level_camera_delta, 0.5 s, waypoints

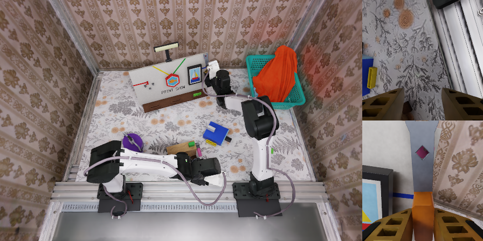R 129 790 748, -25 21 95, 94 -19 29, 18. L 94 857 229, 44 87 21, -26 35 -90, 38. Camera 949, -2 87 49, 100 3 0

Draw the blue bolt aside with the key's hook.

R498502505499500500486 L500500500500500500501
